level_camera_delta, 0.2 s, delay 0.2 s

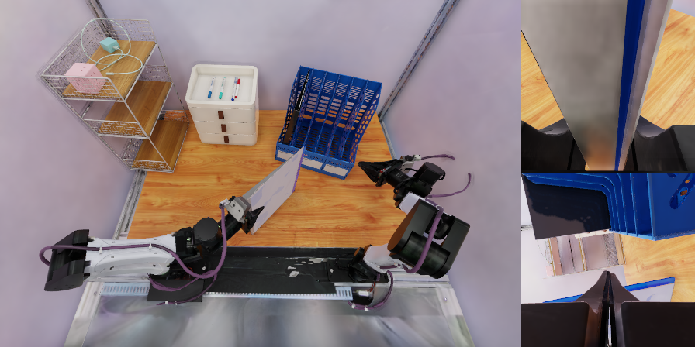R 358 682 443, -51 18 84, 8 98 -17, 0. L -16 662 279, 71 3 70, 70 1 -71, 24. Camera 860, -1 86 51, 100 1 0

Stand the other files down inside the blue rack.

R500500500500500500500 L500461502504499499476
